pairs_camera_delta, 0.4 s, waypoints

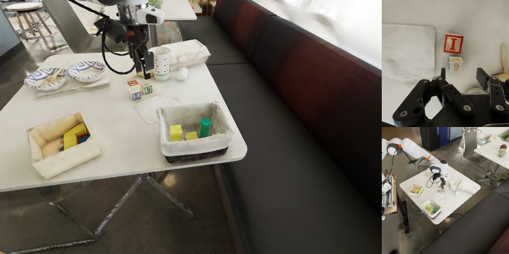R -172 -194 672, -4 72 69, -62 -55 55, 59. Camera 408, 2 -72 -69

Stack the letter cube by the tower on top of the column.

position x=+4 y=+6 z=+8 rotation rx=+0.3 ry=+1.3 rz=+0.3 grip=-1
